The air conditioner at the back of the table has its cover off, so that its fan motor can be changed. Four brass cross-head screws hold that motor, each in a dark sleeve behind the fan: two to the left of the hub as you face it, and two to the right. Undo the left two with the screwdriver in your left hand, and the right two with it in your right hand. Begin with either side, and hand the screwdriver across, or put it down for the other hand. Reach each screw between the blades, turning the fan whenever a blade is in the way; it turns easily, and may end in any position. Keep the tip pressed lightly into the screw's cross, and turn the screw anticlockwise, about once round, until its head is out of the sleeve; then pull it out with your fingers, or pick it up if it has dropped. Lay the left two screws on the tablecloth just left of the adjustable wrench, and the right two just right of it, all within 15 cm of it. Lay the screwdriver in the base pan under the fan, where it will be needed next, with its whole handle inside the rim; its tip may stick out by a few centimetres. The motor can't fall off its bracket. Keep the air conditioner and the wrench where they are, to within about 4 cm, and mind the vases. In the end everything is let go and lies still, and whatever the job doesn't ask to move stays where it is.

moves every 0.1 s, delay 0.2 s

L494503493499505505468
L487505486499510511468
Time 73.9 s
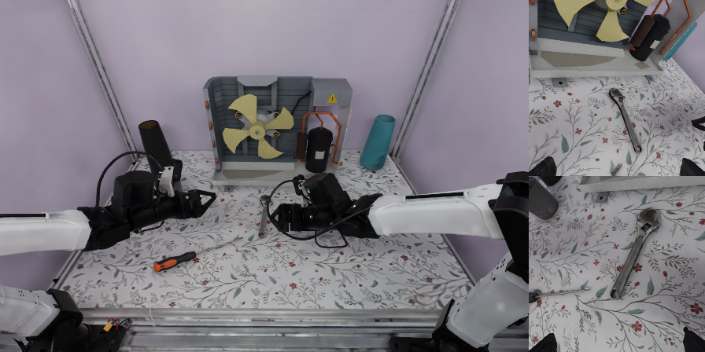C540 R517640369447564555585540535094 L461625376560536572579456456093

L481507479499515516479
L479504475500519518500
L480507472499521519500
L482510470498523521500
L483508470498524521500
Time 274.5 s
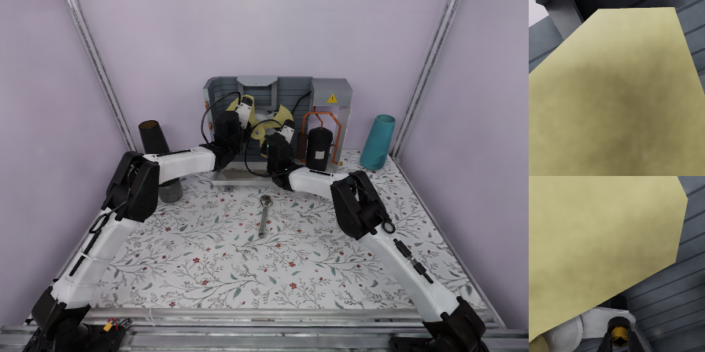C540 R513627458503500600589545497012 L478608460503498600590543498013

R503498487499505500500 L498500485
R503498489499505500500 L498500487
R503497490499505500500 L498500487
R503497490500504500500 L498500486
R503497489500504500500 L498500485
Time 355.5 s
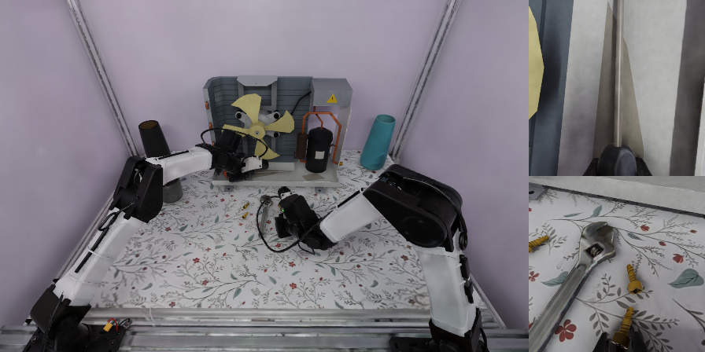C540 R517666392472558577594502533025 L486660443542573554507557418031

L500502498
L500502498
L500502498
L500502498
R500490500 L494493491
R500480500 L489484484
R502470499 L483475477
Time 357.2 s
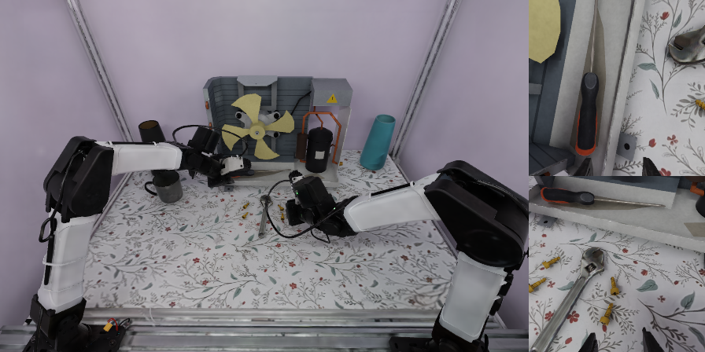C540 R525647388473557577595501532034 L472646420542575552517550415037

R516482494 L488458477504493489500
R514487493 L488463478503493490500
R512490494 L491467482503495492500
R511492494 L493471486503495493500
R510492495 L495475488503496494500
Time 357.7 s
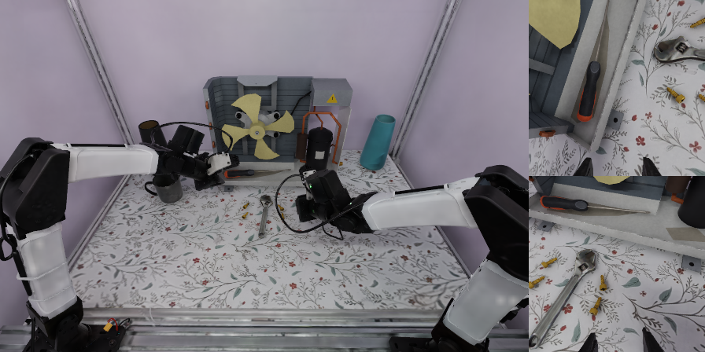C540 R531640386473557577595501532034 L466636409544571555529547417037

R510492496 L495479489503497495500
R508492497 L497480491503498495500
R507493497 L497481493503498496500
R506494497 L498481494503498496500
R507494497 L498481493503498496500
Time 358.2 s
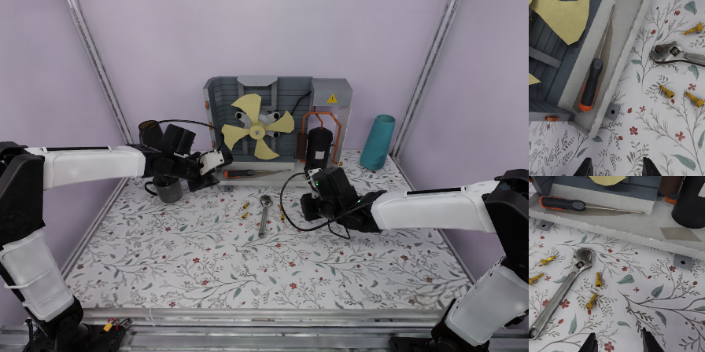C540 R534638385473558577595501533034 L463632404545569556534545418037

R507493497 L498481493503498496500
R505494498 L499483495503499497500
R503495498 L500485497504500498500
R502497499 L501488499503500499500
R502498499 L501489499503500499500
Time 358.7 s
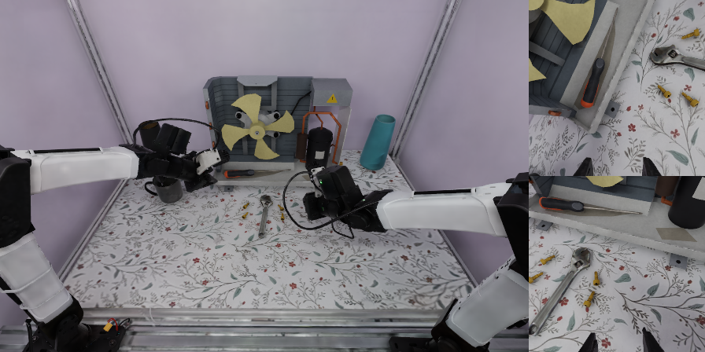C540 R535636384473558577595501533034 L462630402545568558537544418037

R502497500 L501488500503500499500
R502497500 L501488500503500499500
R502497500 L501489500503500499500
R501498499 L500490500503500499500
L500494501
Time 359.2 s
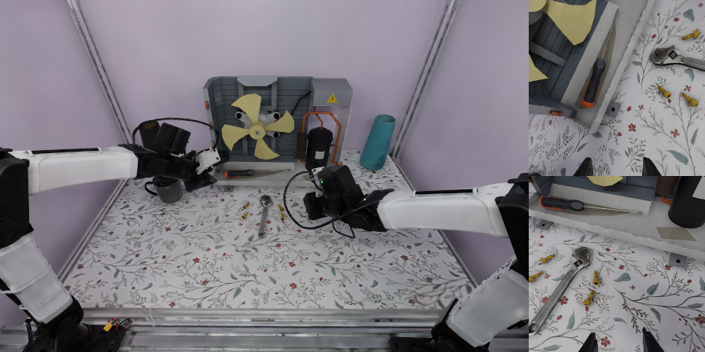C540 R536636384472558577594501533034 L462629402546568558538544419037

L500498501
hold
hold
hold
L500502501
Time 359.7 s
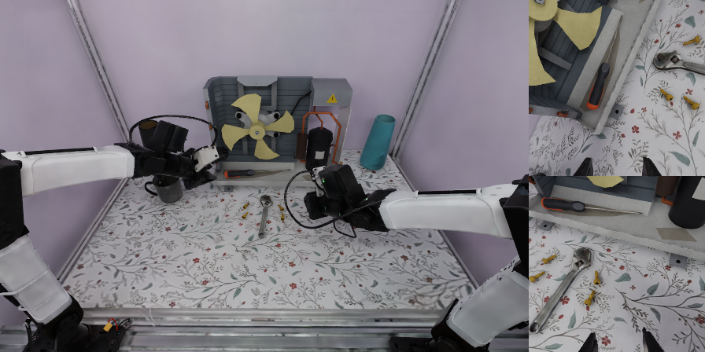C540 R536636384472558576594502533034 L462626402546566559538546420037

L500502500
L500503500
L500503500
L500503500
L500503500
L500503499
L500502500
L500502499
hold
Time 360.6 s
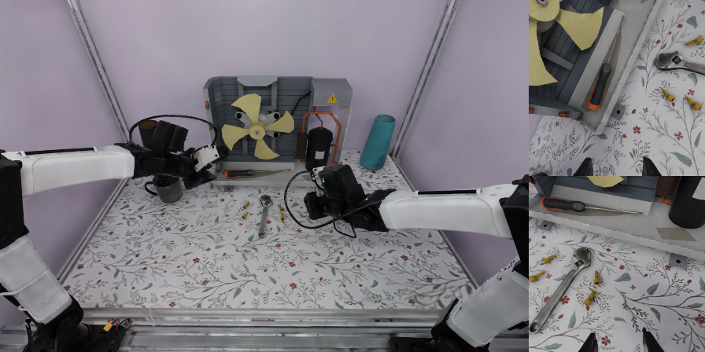C540 R536636384472558576594502533034 L462626402546565560538546420037

hold
hold
hold
hold
hold
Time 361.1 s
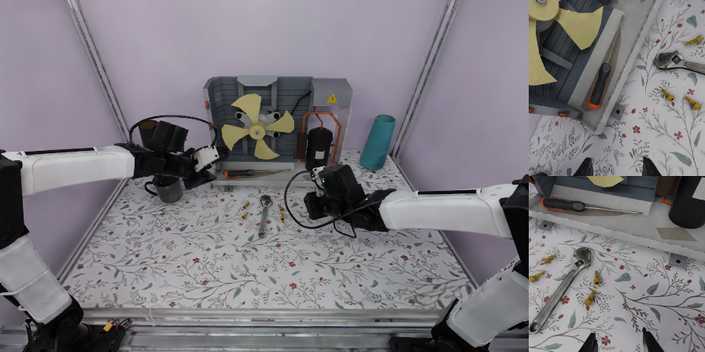C540 R536636384472558576594502533034 L462626402546565560538546420037

hold
hold
hold
hold
hold
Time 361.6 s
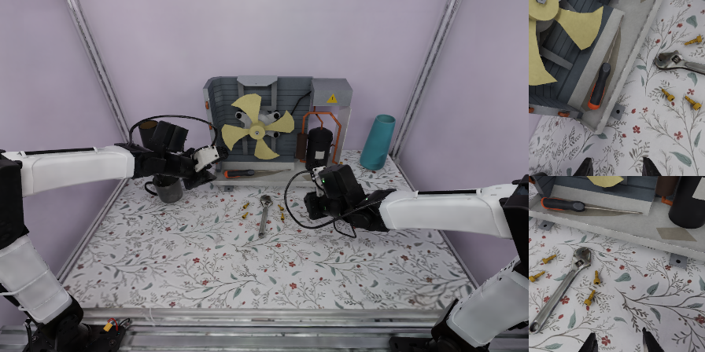C540 R536636384472558576594502533034 L462626402546565560538546420037

done
